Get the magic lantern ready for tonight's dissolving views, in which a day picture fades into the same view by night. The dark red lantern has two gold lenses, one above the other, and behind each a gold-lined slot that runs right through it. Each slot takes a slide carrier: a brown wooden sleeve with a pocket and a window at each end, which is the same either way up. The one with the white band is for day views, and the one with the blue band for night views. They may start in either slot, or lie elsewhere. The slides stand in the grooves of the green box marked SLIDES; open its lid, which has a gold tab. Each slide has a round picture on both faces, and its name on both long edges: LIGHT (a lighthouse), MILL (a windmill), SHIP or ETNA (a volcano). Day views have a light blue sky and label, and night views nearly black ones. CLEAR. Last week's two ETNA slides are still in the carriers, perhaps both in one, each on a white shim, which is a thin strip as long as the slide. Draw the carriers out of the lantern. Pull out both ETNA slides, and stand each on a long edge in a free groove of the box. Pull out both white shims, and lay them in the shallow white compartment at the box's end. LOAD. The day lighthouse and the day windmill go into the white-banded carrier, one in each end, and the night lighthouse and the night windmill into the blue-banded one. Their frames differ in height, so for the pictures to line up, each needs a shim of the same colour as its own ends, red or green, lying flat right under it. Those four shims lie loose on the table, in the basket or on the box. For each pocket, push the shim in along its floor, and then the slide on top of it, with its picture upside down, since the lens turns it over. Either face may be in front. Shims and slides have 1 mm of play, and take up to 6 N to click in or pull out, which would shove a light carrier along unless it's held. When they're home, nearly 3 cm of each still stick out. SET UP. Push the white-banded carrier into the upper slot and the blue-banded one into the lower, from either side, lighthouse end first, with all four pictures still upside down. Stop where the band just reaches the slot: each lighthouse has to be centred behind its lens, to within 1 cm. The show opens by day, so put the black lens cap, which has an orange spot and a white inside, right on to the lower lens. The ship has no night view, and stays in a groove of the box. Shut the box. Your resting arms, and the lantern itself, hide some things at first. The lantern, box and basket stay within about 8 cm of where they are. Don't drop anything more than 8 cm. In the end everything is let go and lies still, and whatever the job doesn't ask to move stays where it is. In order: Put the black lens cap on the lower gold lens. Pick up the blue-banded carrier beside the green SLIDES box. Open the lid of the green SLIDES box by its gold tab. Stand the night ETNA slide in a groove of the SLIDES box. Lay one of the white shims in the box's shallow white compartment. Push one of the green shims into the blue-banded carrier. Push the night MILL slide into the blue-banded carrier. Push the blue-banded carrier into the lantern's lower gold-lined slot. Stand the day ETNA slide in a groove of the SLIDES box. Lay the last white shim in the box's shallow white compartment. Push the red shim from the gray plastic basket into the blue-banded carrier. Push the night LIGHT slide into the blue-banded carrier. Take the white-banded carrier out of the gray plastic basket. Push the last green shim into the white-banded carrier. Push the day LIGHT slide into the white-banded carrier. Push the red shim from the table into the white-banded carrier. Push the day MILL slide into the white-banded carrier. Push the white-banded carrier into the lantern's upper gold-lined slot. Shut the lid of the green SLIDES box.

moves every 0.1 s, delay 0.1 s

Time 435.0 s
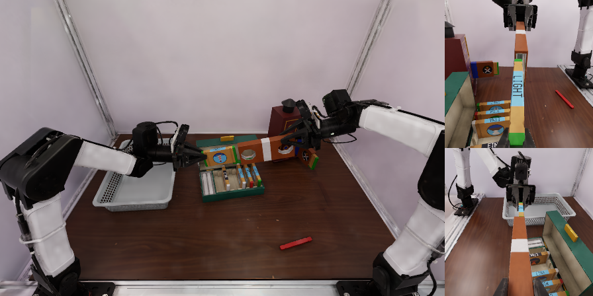C539 R545591377404527499499499600021 L490609377600506501501499400012

L500493500
L499493500
L497494501
L497495501
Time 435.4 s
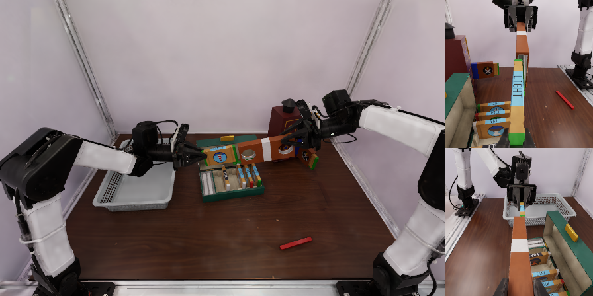C539 R546591377404527499499500600021 L490609378600505501501499400012

L497495501
L497494501
L498495501
L498495500
L499496499
L499497498
L499497498
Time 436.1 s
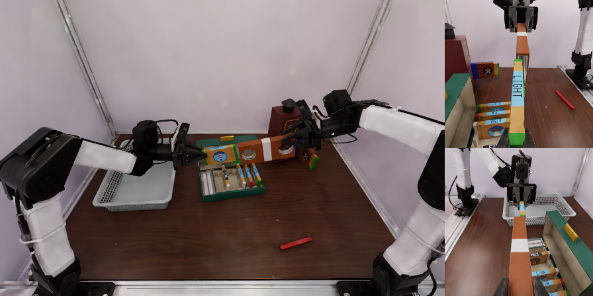C539 R546591377404527499499499600021 L490608378600506501501499400012

L499496498
L499496498
L499496499
L499497499
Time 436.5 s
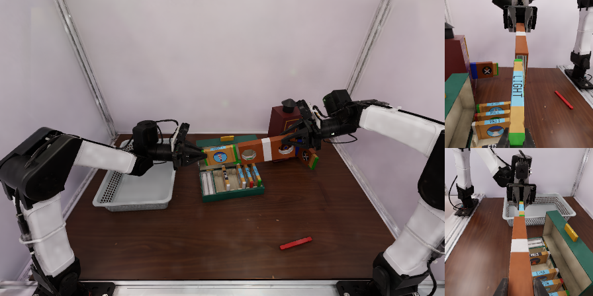C539 R546591377404527499499499600021 L490608377600505500500499400012

L500498500
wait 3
R499499502 L503499501
R499497503500501499490 L505499501
R499497503 L505499501
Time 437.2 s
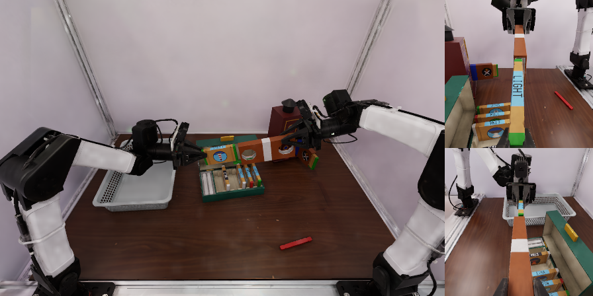C539 R546591377404527499499499600021 L490607377600505500500500400012

R499498502 L504500501
L502502501
R499500501498501499490 L502503501
R499498501 L502503501
R498496502 L502503501
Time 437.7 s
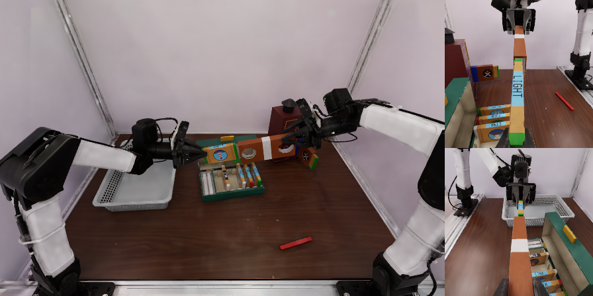C539 R546590377404527499499499600021 L490606378600505500500501400012

R498496501 L502503501
R498498501 L502503501
L502502501
L501502501
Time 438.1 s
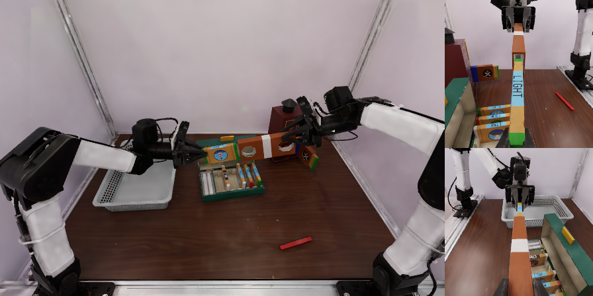C539 R545589377404527500499499600021 L491606378600505500500501400012

L501502501
L500502501
L500502501
hold
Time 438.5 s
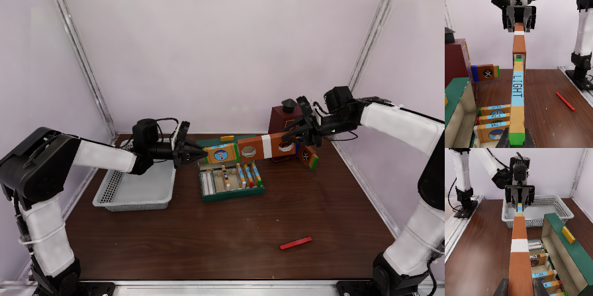C539 R545589377404527500500500600021 L491607378600505501501500400012

hold
hold
hold
L500502500
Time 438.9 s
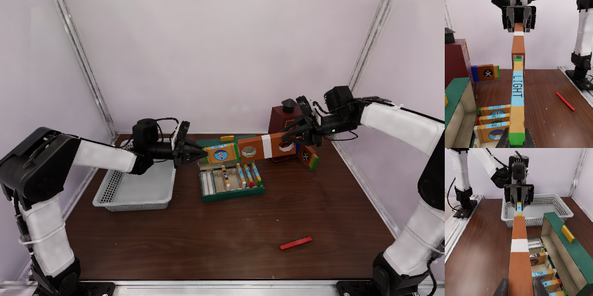C539 R546589378404528500500500600021 L491606378600505501501501400012

L500502500
L500502500
L500502500
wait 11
R500498500
R499497500
R499497500
hold
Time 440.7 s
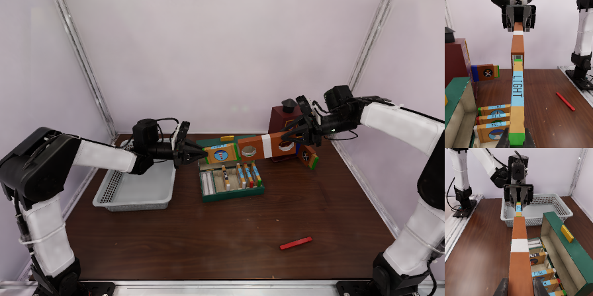C539 R545589378404528500500500600021 L491607378600505501501500400012

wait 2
L502501500
L504500501500499500490
L506500501
L508499501
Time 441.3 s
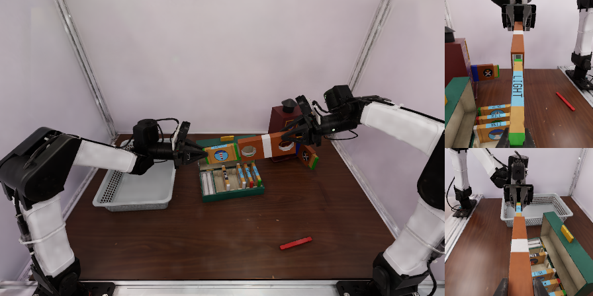C539 R545589378404528500501500600021 L491607378600505501501500400012

L508498501
R500498499 L509497501
R500497499 L509496501
R499497499 L509495501
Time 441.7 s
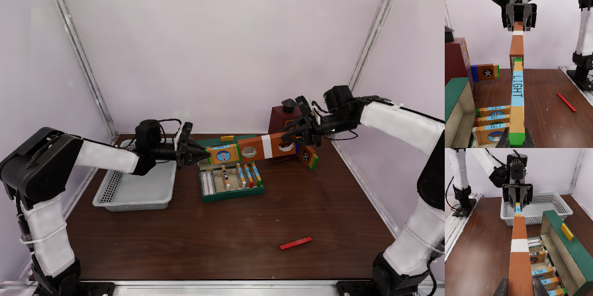C539 R546589378404529501501501600021 L493607378600505501501500400012

R499497499 L507495501
R499497499 L505496500
R500497499 L502497501
R500497500 L502497501
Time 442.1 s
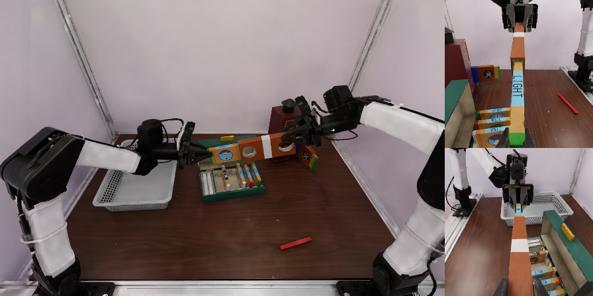C539 R545589378404529501501501600021 L495607378600505502502501400012

R500497499 L502497501
R500497500 L502497501
R500497499 L501497501
R500498499
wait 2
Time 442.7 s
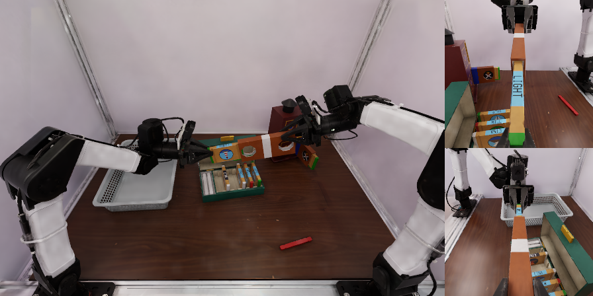C539 R545589378404528500500500600021 L495606378600505502502501400012

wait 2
L503500500499500499490
L506499500
L508499500
L508499500
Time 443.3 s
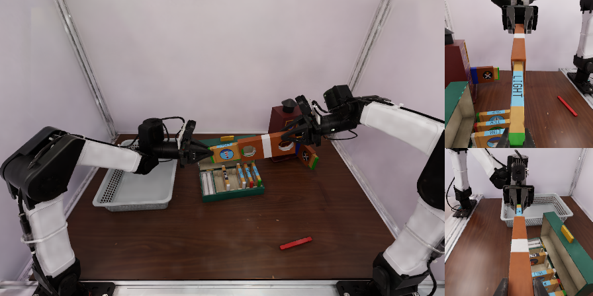C539 R545589378404528500500500600021 L496606378600505501501499400012

L508499500
L509499500
L509500500
L510500501
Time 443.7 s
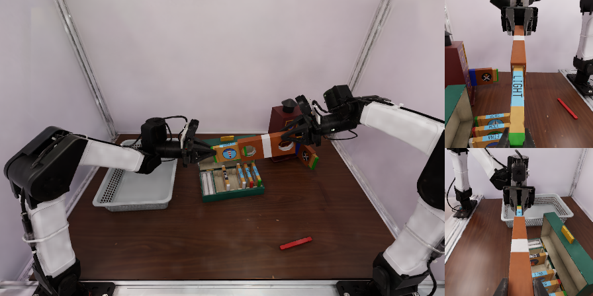C539 R545589378404528500500500600021 L498605378600504501501499400012

L509500501
L509500501
L509500501
L509500501
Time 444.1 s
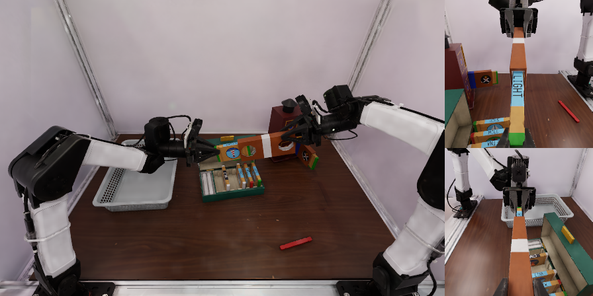C539 R545588378404527500500500600021 L501604378600504501501500400012

L509500501
L509501501
L509501501
L508501501
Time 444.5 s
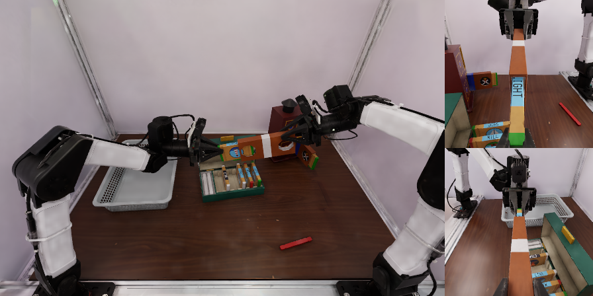C539 R545588378404527500500500600021 L504604378600504501501500400012

L509501501
L509501501
L509501501
L509500501
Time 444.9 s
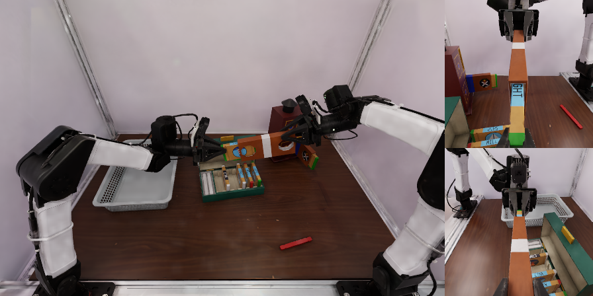C539 R545588378404528500500500600021 L506603378600504501501500400012

L509500501
L508500501
L508500500500500500490
R499501499500499501490 L508499499
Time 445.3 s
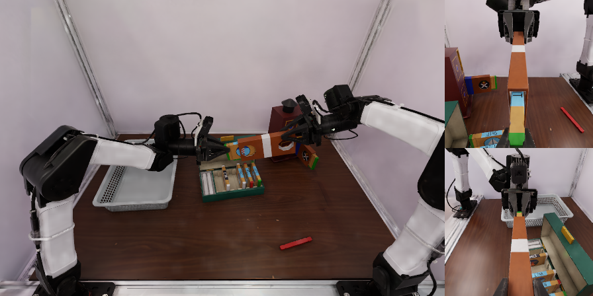C539 R545588378404528500500500600021 L509602378600504500500500400012

R498501498 L508498498501500499490
R497501498 L509497498
R496501497 L511495497502500498490
R496500498 L512493497502500498490
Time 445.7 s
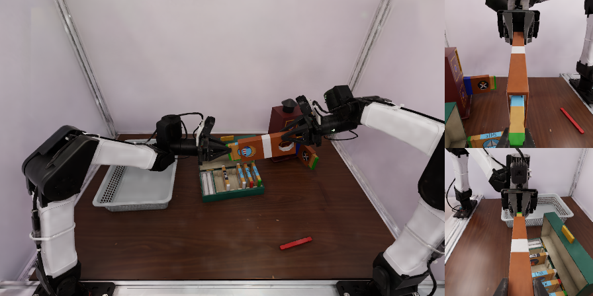C539 R545589377404528500500500600021 L510602378600504500500500400012

R495499498500498501490 L512491496503501498490
R495499498 L511491496503501498490
R495500498 L511491496503501498490
R495500498 L511491495503501498490
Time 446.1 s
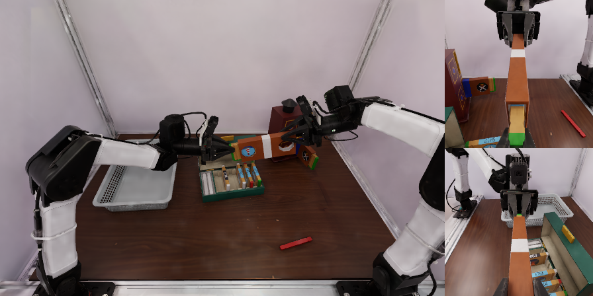C539 R545589377404528500501500600021 L513602377600504500500500400012

R495500498 L510492495503501498490
R495500498 L509492495503501497490
R495499498 L508492495503501497490
R495499498500497502490 L508491495503501497490
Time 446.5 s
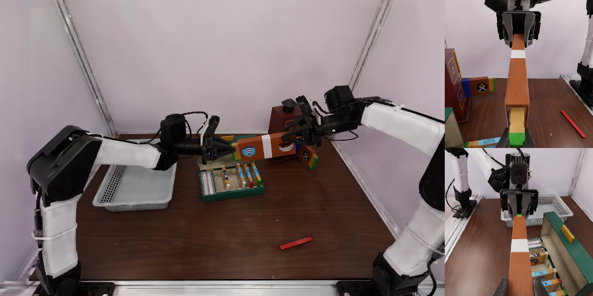C539 R546589377404528501501500600021 L513602378600504500500500400012

R495499498500497502490 L508491495503501497490
R495499498500497502490 L508491495503501497490
R495499498500497502490 L508491495503501497490
R495499498500497502490 L508491495503501497490
R497499500500499501490 L504497499502500500490
R500499502501500500490 L499503502500499502490
L499503502500499502514
L500503501500499502509
L500503501500499501508
R500499502 L498502502
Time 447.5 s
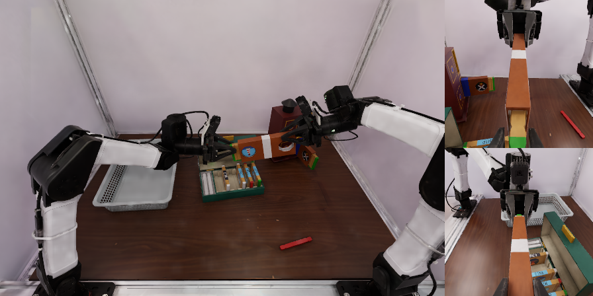C539 R545589377404528500500500600021 L514602377600505500500498400021

R501499502 L496502503
R501499502 L496502504
R501499502 L496502503
R501499502 L497502502501499501511
R501499502 L498502501501500501511
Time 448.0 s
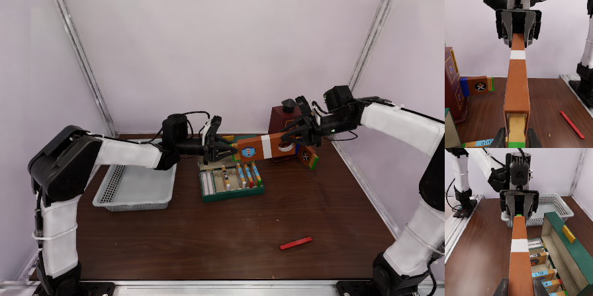C539 R545589377404528500500500600021 L514602377600505500500499400024

R501499502 L498502500501500501508
R501499502
R501499502
R501499502
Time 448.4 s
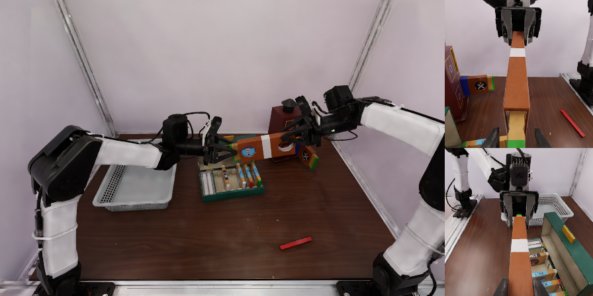C539 R545589377404528500500500600021 L514603377600506500500499400032

hold
hold
L496491499500500491513
R500502500 L494483499500500483513
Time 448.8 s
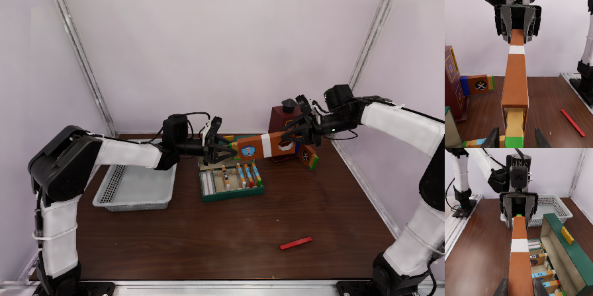C539 R545588377404528501500499600021 L514602377600505500500500400037

R500502500 L500481500500499480515
R500502500 L509483502500498481508
R500502500 L518488501499498487505
L522489500498498492500
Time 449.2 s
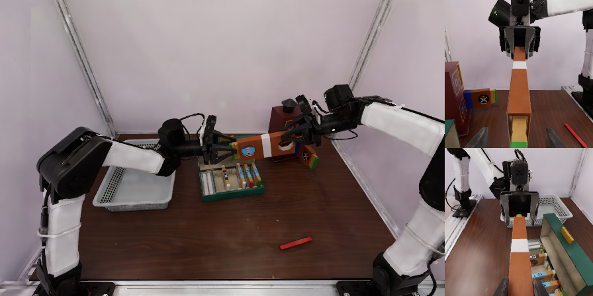C539 R545588377404528501500499600021 L514600379600491502502500400052

L525487499498499495500
L522486499499500496500
L518490500498500497500
L515497501497500499500
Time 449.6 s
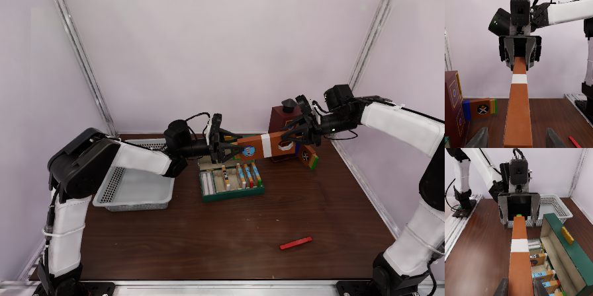C539 R545588377404528501500499600021 L519596378599487502502502400052

L515499501497500499500
L516499499497501499500
L516498499
L515498498
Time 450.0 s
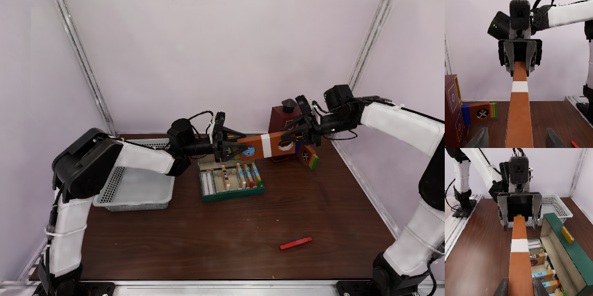C539 R545588378404528501500499600021 L522595378599486501502502400052

L512498499
L510499499
L508500500
L507501500
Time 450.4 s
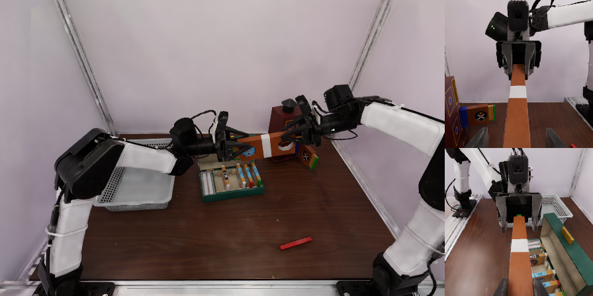C539 R545588378404528501500499600021 L524594378599486501501502400052

L507501500
L507501500
L506501499
L504501499
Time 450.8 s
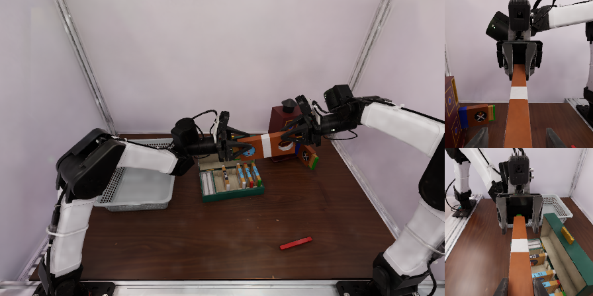C539 R545588378404528501500499600021 L525595378599486501501501400052

hold
hold
hold
hold
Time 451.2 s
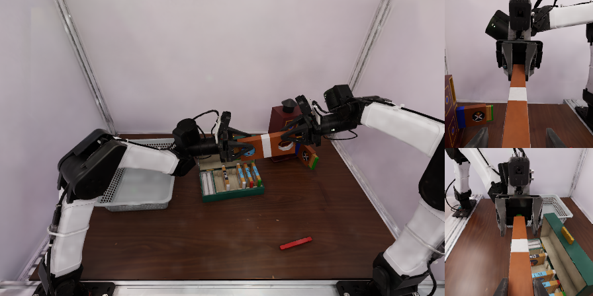C539 R545588378404528501500499600021 L526595377599486502502499400052

L499500500501500500460
L499500500501500500460
L499500500501500500463
L499500500501500500480
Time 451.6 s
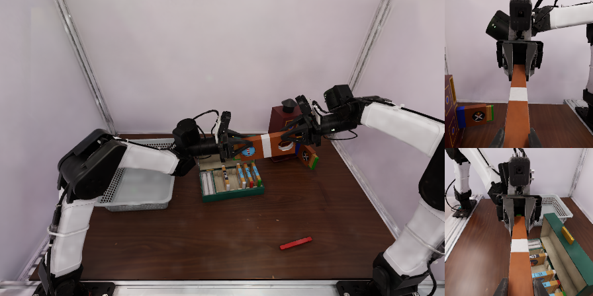C539 R545588377404528501500499600021 L526595377599486502502499400021

L499500500501500500480
L500500500501500500480
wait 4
R500501500499500500514
R500501500499500500511
R500501500499500500521
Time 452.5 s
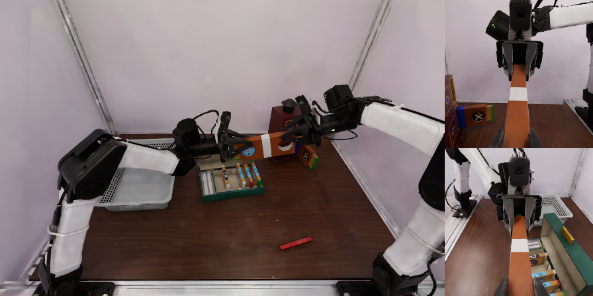C539 R545588377404527500500499600032 L526595378599486502502498400021

R501502501500501499510 L499497499
R506504498500500498506 L495494498503501498490
R511504493500498498500 L492493497503501498490
R523500494 L488495497503501498490
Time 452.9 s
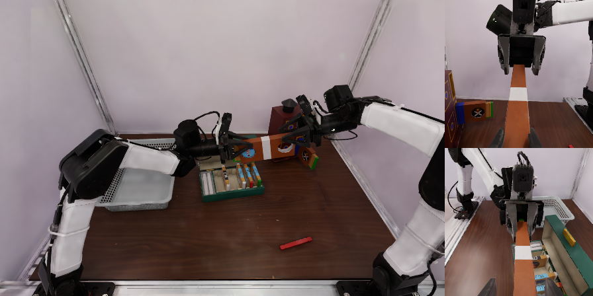C539 R545588376404527499499499600042 L526597378599487502501498400021

R534493496 L485496496502501498490
R534488499502500499500 L485496497
R529489496 L487492498502500498490
R518506485502497495500 L490487498503500497490
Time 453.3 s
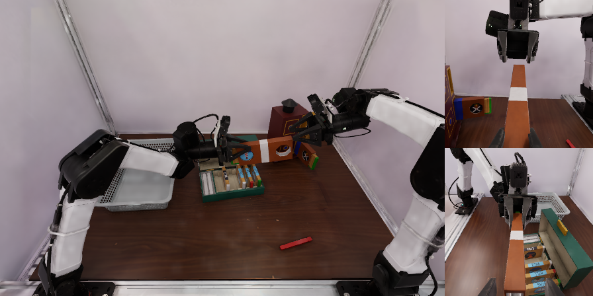C539 R556587378404528501501498600042 L524599378599489501501496400021

R513521479503495490500 L492486496503500497490
R511534473504495486500 L492486496503500497490
R510531478503496486500 L492486496503500497490
R511531476504496484500 L493485496503500497490
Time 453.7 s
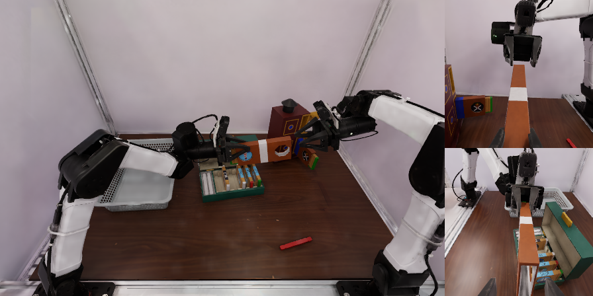C539 R558595373406533497496499600042 L524600377599489501501497400021

R513528475507495483500 L494484497503500497490
R515535470506495482500 L496484498503500497490
R516539469507494481500 L498490498
R517540471507494480500
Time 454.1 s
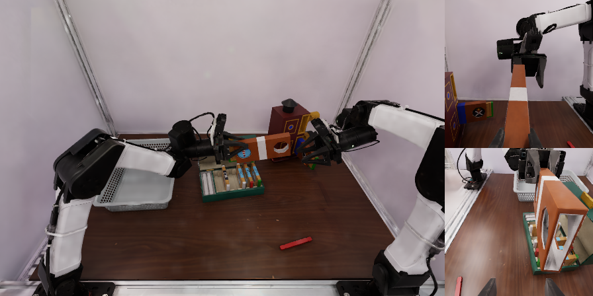C539 R560604366410543493492497600042 L522595377599485501501501400021

R517539474507495480500 L501505501
R518539474507495480500 L501507501
R518540474507495481500 L501507501
R517539475507494481500 L501506501
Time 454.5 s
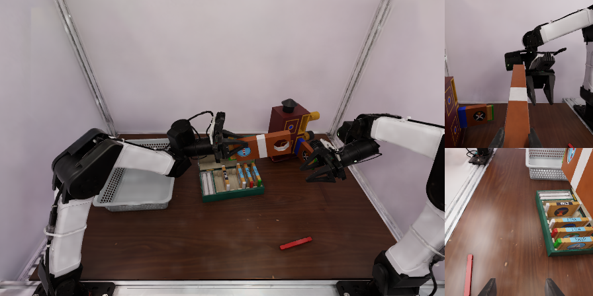C539 R564616357417555491487497599042 L522594376599485501501501400021

R517540475507494481500 L501506501
R518540476507494480500 L501505501
R518539476507494481500 L501505501
R517539476507494481500 L501505501
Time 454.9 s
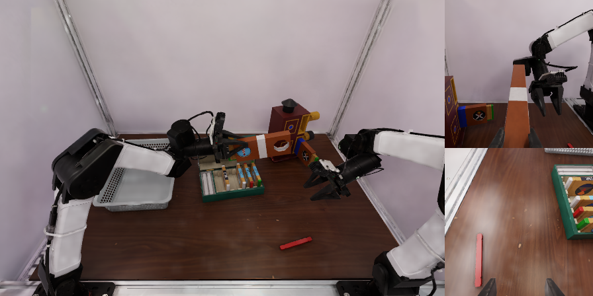C539 R568628349425565490483496599042 L522594376599485501501501400021

R516540476506493481500 L501505501
R515539477506493481500 L501505501
R513528485505495484500 L501505501
R512522487505495487495 L501504501
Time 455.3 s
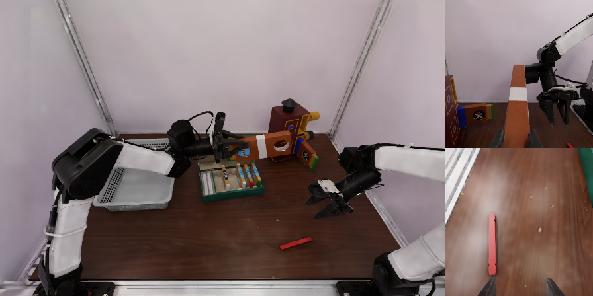C539 R570639341434574488478497597042 L522595376599485501501501400021

R510517488503496489495 L501504501
R509517484501496490500 L501503501
R508515484500496490500 L501503501
R508513486501497491500 L501503501
